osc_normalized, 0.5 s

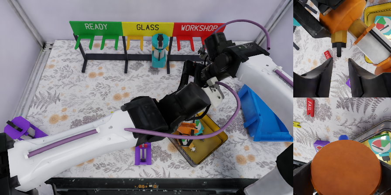R 344 -146 157, 24 34 -91, -11 -92 -37, 87. L 278 -88 211, 65 -42 -63, -74 -52 -42, 29. Camera 14 7 708, 50 0 -87, 1 -100 1

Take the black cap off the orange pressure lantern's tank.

[0.000, 0.000, 0.000, 0.000, 0.000, 0.000, 0.05, 0.035, -0.024, -0.037, 0.000, 0.000, 0.000, 0.44]
